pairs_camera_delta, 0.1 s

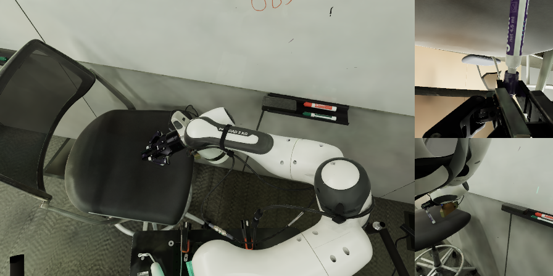R -225 64 997, -87 40 30, 26 88 -39, 17. Camera 1009, 0 -45 -89

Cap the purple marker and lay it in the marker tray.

position x=+6 y=-16 z=-1 rotation rx=-2.1 ry=-7.0 rz=+4.1 grip=-16
